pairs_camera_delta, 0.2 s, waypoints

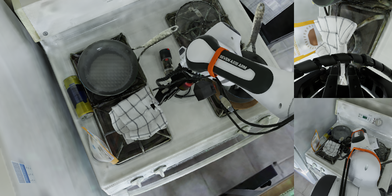R 29 23 1061, -61 64 46, 48 -17 86, 10. Camera 1108, 0 -26 -96

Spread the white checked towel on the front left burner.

position x=-1 y=+0 z=+4 grip=-10
